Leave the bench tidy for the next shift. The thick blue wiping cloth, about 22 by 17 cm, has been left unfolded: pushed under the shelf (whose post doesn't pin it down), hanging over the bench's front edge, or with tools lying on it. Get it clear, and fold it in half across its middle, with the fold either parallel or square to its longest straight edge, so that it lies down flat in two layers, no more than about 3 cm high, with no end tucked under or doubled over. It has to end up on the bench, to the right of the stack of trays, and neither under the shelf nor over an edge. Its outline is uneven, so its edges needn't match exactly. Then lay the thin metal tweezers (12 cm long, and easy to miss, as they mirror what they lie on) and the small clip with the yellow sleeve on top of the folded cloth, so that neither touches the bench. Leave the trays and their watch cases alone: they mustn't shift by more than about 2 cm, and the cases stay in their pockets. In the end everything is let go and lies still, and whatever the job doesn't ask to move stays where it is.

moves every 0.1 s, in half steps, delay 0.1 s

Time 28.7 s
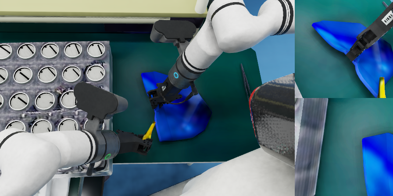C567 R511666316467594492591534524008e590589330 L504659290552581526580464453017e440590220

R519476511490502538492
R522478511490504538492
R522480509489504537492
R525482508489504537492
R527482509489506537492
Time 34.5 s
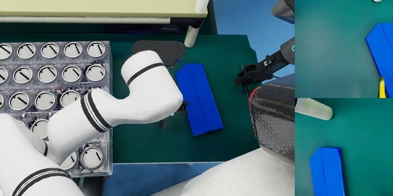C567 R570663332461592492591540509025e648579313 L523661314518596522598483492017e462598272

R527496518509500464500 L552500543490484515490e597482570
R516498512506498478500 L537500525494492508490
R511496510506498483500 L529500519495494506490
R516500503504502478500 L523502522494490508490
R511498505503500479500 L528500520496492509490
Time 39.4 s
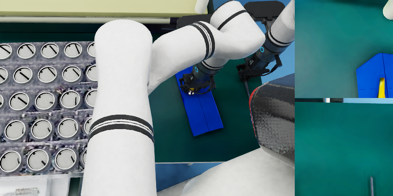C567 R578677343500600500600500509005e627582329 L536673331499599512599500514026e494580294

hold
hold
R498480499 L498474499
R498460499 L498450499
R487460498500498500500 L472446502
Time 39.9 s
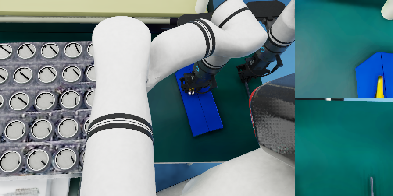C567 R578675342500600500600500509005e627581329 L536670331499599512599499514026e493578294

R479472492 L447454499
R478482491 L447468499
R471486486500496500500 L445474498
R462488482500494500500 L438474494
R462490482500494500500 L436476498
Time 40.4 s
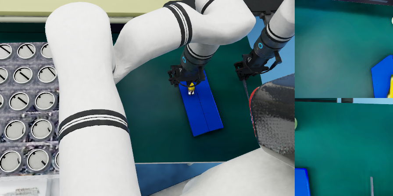C567 R572669339500600500599500510005e623578332 L526660330499599512599499513026e482573294

R461494479500496500500 L439476497
R456496476500494500500 L436474495
R461496479500494500500 L439478497
R458496477502494501500e461518503 L445480495
R449496473502494501500e450522502 L445478493
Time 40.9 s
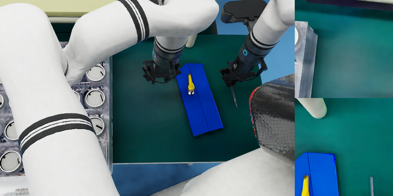C567 R562668334500600500599500514005e614580334 L511654329499599512599499514026e469570290

R439496466499492502500 L463486498
R446496474500494500500 L487496500e494506495
R464498482 Le503510499
R473504487500496500500 L499504497
R475508488
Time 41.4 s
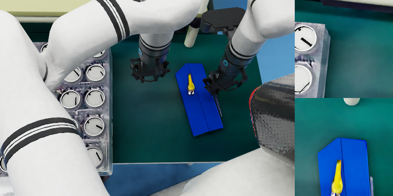C567 R550667327500600500598500518005e602583334 L505651328499599512599499515026e464569288

R477506489500496500500
R484508492
R488512497
R490512497
R492508498
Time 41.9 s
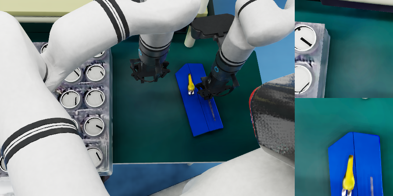C567 R546670324500600499598500520005e598585333 L505652328499599512599499514026e464569288

R496508500
R498510504
R499514502
R500510500
R500504500
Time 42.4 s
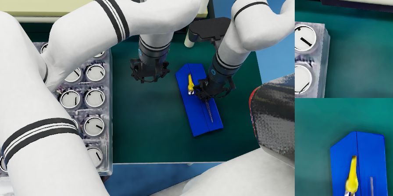C567 R546672324500600500598500520005e597586333 L505652328499599512599500514026e464570288

hold
hold
hold
R501500503500500500512
R499500502500500500512
R499500502500500500508
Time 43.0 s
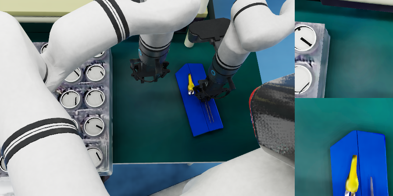C567 R546673324500600500598500520015e597586333 L505652328499599512599500514026e464570288

hold
hold
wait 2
R503470499
R504440500
R533426510
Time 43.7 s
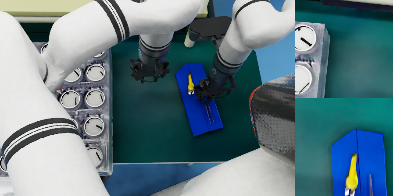C567 R546669324500600499598500520016e599585333 L505652328499599512599500514026e464570288

R562422515
R580426519
R582430518
R575440515e564472496
R565450514e555478493
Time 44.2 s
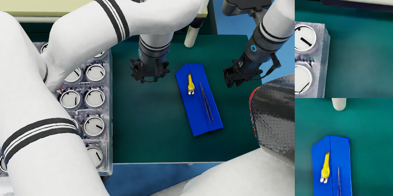C567 R562648327499600500598501521016e612574336 L505652328499599512599500514026e464570288

R537474507
R513492504
R503500499
hold
hold
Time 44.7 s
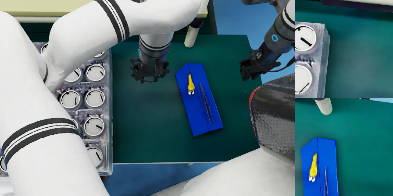C567 R566644328500600499598500520016e617572335 L505652328499599512599500514026e464570288

hold
hold
hold
hold
hold
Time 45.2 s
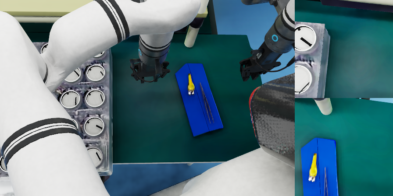C567 R567644328500600500598500520016e617572335 L505652328499599512599500514026e464570288

hold
hold
hold
hold
hold
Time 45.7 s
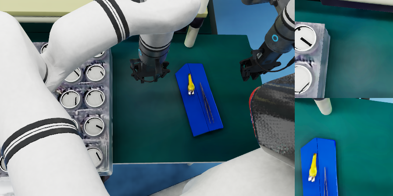C567 R567644328500600500598500520016e617572335 L505652328499599512599500514026e464570288

done
